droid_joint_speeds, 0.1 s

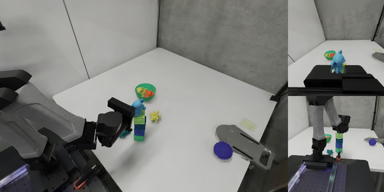R joints -37 90 27 46 -55 -6, 353 -97 242, 93 32 -16, 30 -94 -13, 6. Camera 108 -412 731, 52 51 -69, 70 -71 0

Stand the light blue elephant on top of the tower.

[0.00, 0.00, -0.04, 0.13, 0.01, 0.00, 0.37]
